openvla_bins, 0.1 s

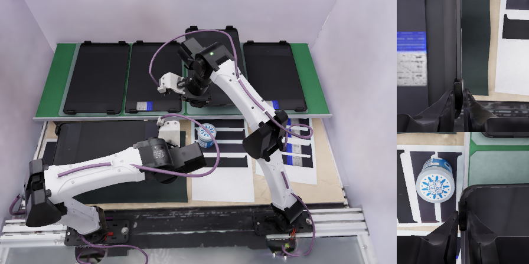R -1 -96 937, -32 40 86, -6 -91 40, 10. L -91 99 837, -9 -15 99, 100 -2 9, 10. Camera 963, 3 -50 -87

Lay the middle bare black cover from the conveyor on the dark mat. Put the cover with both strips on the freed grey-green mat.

128 128 128 128 128 128 0 128 128 128 128 128 128 0
